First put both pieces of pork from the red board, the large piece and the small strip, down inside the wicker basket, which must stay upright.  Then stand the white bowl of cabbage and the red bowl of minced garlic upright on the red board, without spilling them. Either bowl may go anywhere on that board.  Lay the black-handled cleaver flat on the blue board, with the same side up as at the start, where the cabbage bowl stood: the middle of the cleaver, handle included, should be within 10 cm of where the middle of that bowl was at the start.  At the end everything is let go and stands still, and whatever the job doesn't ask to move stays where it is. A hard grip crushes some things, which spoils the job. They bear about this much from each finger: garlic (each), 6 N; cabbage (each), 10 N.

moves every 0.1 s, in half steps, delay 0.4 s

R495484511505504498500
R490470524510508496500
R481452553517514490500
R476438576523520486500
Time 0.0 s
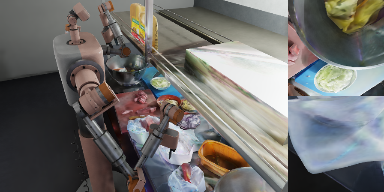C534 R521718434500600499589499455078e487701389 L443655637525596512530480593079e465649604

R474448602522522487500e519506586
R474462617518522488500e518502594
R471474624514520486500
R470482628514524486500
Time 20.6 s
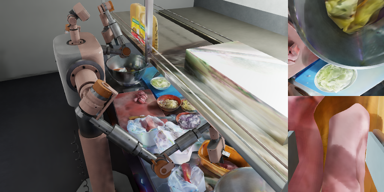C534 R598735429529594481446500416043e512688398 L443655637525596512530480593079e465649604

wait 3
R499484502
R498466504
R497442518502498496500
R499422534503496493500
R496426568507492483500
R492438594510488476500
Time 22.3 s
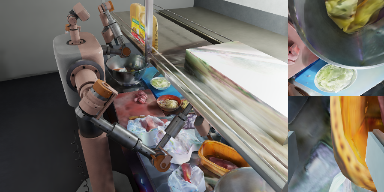C534 R591711464552586500455527415043e510691410 L443655637525596512530480593079e465649604

R412504600522500509500
R408504599523498512500
R406506598521498513500
R405506595518498514500
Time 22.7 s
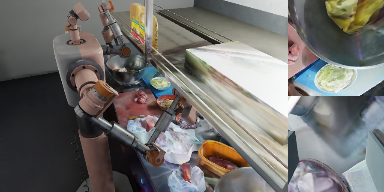C534 R579709488556582514458543420043e501697422 L443655637525596512530480593079e465649604

R400508591515496517500
R396512585510494519500
R396512581504494521500
R397514579503494520500
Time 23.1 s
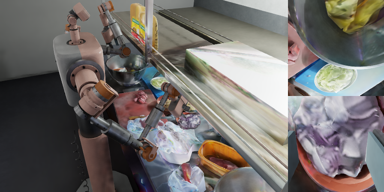C534 R560710508549582528454552428043e492700433 L443655637525596512530480593079e465649604

R415518576501494518500e496488537
R432522572500496515500e510484530
R459518553497498507500
R479512535498500506500
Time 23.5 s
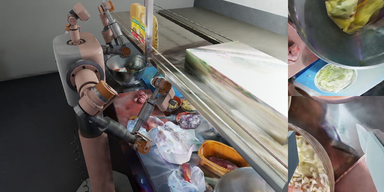C534 R539712526537587534449549430043e484701444 L443655637525596512530480593079e465649604

R491506518e516492502
R498502506e518496492
hold
hold
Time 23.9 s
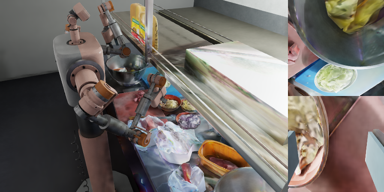C534 R527717538527590534445544429043e483699451 L443655637525596512530480593079e465649604

hold
R502508505500500500486
R504518510500500500486
R508532518500500500489e520496489
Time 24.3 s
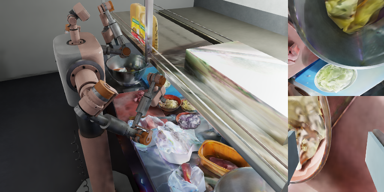C534 R526717540526590534445543429043e484698451 L443655637525596512530480593079e465649604

R511544526498500499492e527494487
R513546522
R510542517
R507530509
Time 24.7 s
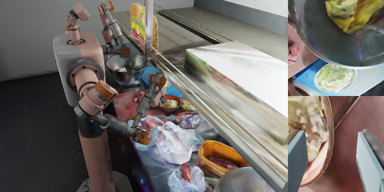C534 R527719542526590535444543429028e485698451 L443655637525596512530480593079e465649604

R504518506e525494486
R503510503500500500477e525494486
R503502499501498498477
R501500498500498500494
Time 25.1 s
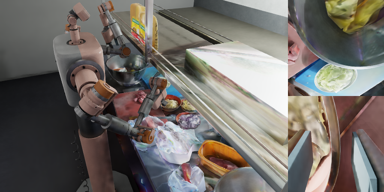C534 R529728546527590534445543429024e488697450 L443655637525596512530480593079e465649604

R498502499500500500495
R500500500500500500495
R500500500500500500495
hold
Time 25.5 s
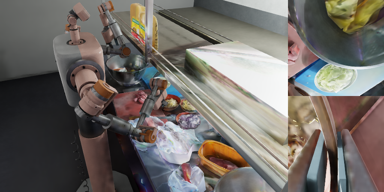C534 R530729547527590535445544429006e490696449 L443655637525596512530480593079e465649604

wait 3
R500494500 L504518495507502503500
R500488500 L507536492513504505500
R494472498 L516566481523512512500
R491458496500498500495e530484499 L524592473533516515500
R473456487500492500495e531488487 L543594459534526512486e377676424
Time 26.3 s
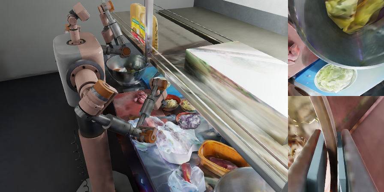C534 R530729547527590535445544429006e491696449 L443656637525596513530480593079e464651602

R455456478501486498495 L556590452533534509486e356660446
R433472462500482500495 L577576447528540505489
R417484455500478500495 L591564442523542501492
R405492453500474500495 L594556434517534496500e401562468
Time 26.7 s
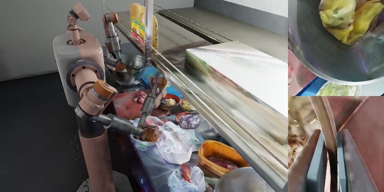C534 R527724545526590534446543428006e493695448 L448670633520594529537465586074e453672585

R400496453502472501495 L595550431514528493500
R396500464502468501495 L593546430512522492500
R392502474500464500495e485516472 L595542426508516490500e452524496
R393502491500462500495e489508489 L597544436506512491500e472518517
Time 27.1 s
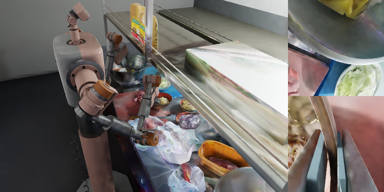C534 R513718537521590537457543420006e492698443 L465684622529587540555450567060e428696574

R396502507500460500495 L596548448506510491500
R404504528500464500495 L594556471500506496500
R412506546502466501495 L591566489e515502536
R432510550502472501495 L572566508e513504548
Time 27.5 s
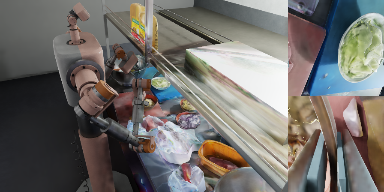C534 R491719530511590541478543412006e488702436 L486693608541581542559441556060e415702571

R447512545500478500495 L557560519499502502500
R467514534500486500495 L536542519
R480516522500492500495 L516528513
R492514510e513494501 L506514507
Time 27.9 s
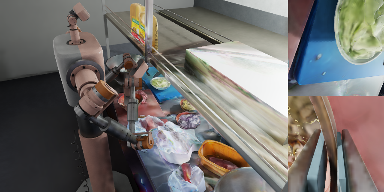C534 R472720536500590543502543410006e486702440 L505705603545580540559440554060e415703574

R498510506e517494496 L501504503
R499504502500498500516
R500502500500498500516
R502500501500500500506
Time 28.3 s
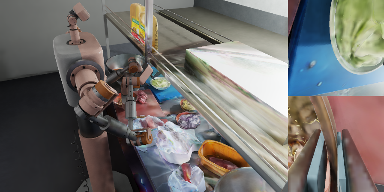C534 R466722543496590543510544411006e484701444 L512713605545580540559440554060e415704579

hold
hold
hold
hold
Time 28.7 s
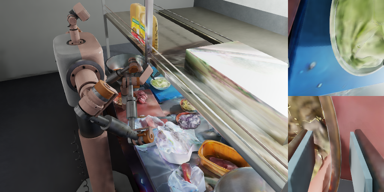C534 R465723544495590543512544411021e486700444 L512713606545580540559440554060e415704579

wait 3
R500492496 L504506502500500500483
R499482491 L505510504500500500483
R509462478504500500510 L510520508500500500478
R518446466508500501510 L513526510500500500482
R537436452514502502512 L513530512500500500483
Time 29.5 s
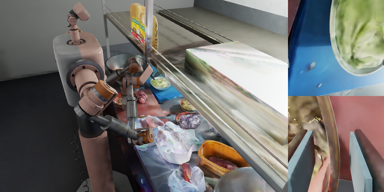C534 R465723543495590543512543411021e487700444 L512713606545580540559440554054e415704579

R552432441521504502509 L512530513500500500487
R569442435525504502500 L516534515502500501495
R581452434525504502500 L517534516
R594468432524506503500 L513528512
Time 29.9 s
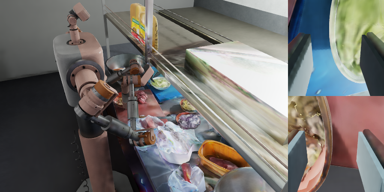C534 R468715538494588547511547413035e489700440 L514717607545580540559440554025e414704580

R602480435523506503500 L509518510e500498489
R601488437521506502500 L505510504e500498485
R596490438519506501500e472498394 L500504500
R571494453514506503500e472500430 L500500500500500500483
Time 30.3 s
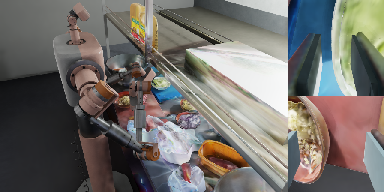C534 R482703525494578562509562422040e494701421 L517724610545580540559439553018e414705582

R547496469509504504500 L500500500500500500483
R523498486
R509500495
hold
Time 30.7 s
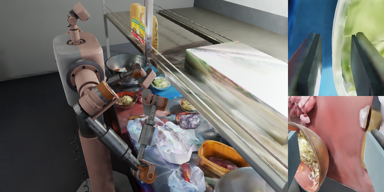C534 R501700513495568573507573432040e492701398 L518726611545580540559439553011e413705581

hold
L500494500
L500488500
L499478491500502500497
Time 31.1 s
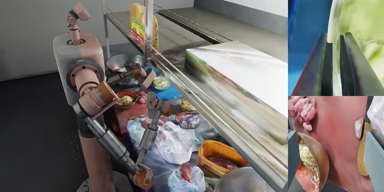C534 R506700510495566575506575434040e490701392 L518726611545580540559440553004e413705581

L499468482
L496466457498506499497
L490472435500510500497
L483482413501512498497
L480490401501514498497
L476496395500514500497
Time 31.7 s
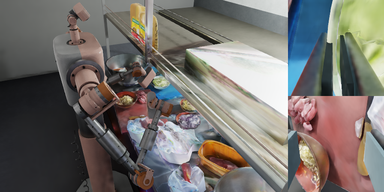C534 R506700510495566575506575434040e490701392 L517722608544581539560441553004e414704579

L474498394500512500497
L472500394500512500497e476504479
L472500394501512498497e484506498
L472502398501512498497
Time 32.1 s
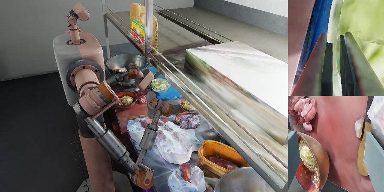C534 R506700510495566575506575434040e490701392 L513719591547581536565441548004e411704572

L470504399500510500497
L468508407500510500497
L470510414503510499497
L475516434503506499497
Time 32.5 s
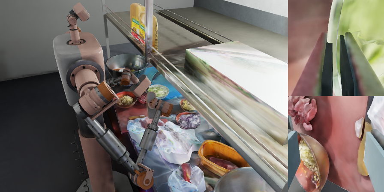C534 R506700510495566575506575434040e490701392 L507719569550581532568441543004e406705567

L480518449502506501497
L487518469
L492516482
L497512492
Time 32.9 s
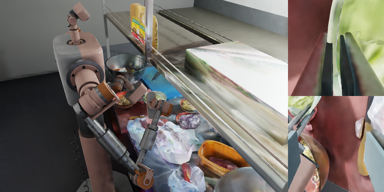C534 R506700510495566575506575434040e490701392 L500722551552580529570441540004e405706567

L498508495
L499504497501502498516e488502493
L501500498500502500516e490500494
L499502497500500500506
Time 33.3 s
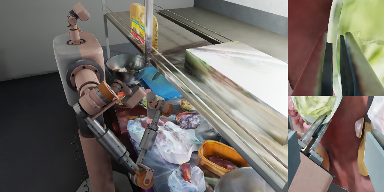C534 R506700510495566575506575434040e490701392 L498725545552581529571441538004e404706568

L500500500
hold
hold
hold
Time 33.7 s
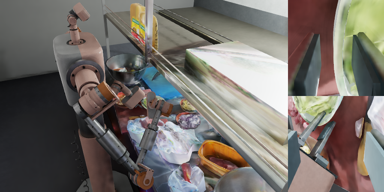C534 R506700510495566575506575434040e490701392 L498726544553580528571440538019e403706567

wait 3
L498494499498500504500
L494490498498500506500
L493472501499504508505
L489456506499506513505
L482448538508518516515
L479446567518534520514
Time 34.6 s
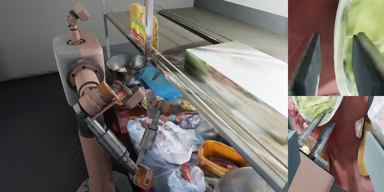C534 R506700510495566575506575434040e490701392 L497725544552581528571441538019e405706568

L466456594521544522506e490508515
L458466608523550522500e476514523
L445484609523550524500
L438494604522552526500
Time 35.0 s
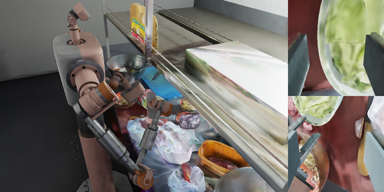C534 R506700510495566575506575434040e490701392 L494716549545585526582448525036e413704572

L436500599522552526500e456516517
L437504597520552525500e455514510
L447516589518554525500
L456524582519554523500
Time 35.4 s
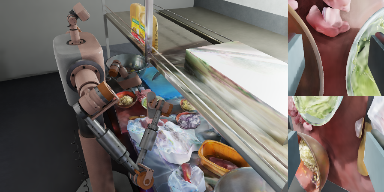C534 R506700510495566575506575434040e490701392 L484711570540588525591464481040e409706578

L460530577520554521500
L462532573518554520500e447508483
L447544563513544516500e421506472
L431556554508532512500
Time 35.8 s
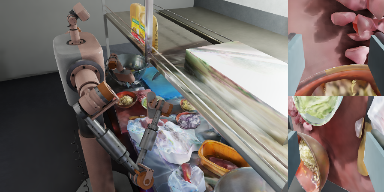C534 R506700510495566575506575434040e490701392 L472713590533591524578488439040e400709581

L422560544508532507500
L420558537507534503500e372476405
L438550525505528504500e412468397
L459542516501520503500
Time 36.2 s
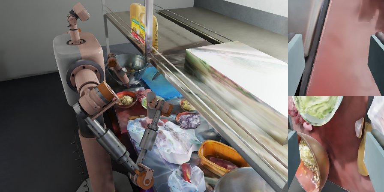C534 R506700510495566575506575434040e490701392 L463720604531592523549505413040e387710578

L482526508500510500500
L493518501
L498510499
hold
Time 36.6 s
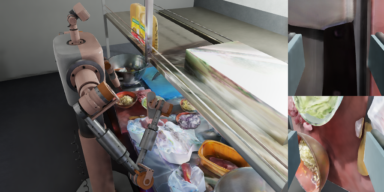C534 R506700510495566575506575434040e490701392 L451731611533592520525512404040e366707565

hold
hold
hold
L499500502
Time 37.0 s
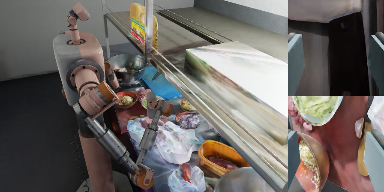C534 R506700510495566575506575434040e490701392 L449734612534592520524512404040e364705558

L498500504500498500500
L498500504
L500500504
L500502506500498500500
L498502506
L498500506
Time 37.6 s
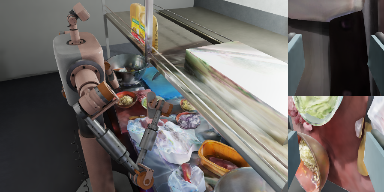C534 R506700510495566575506575434040e490701392 L449734612534592520524512404040e364704558

L498500506500498500500
L498502506
L498502504
hold
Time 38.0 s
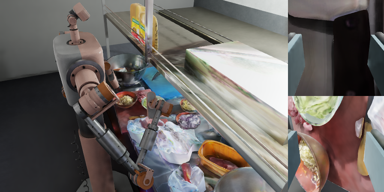C534 R506700510495566575506575434040e490701392 L448734613534592520525512404040e365704557

L500504500
L500504500
L500504500
L500506500
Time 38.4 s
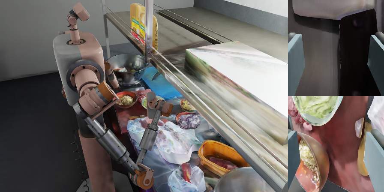C534 R506700510495566575506575434040e490701392 L448734614534592520526512404040e365704557

L500506500
L500506500
L500504500
L498504499
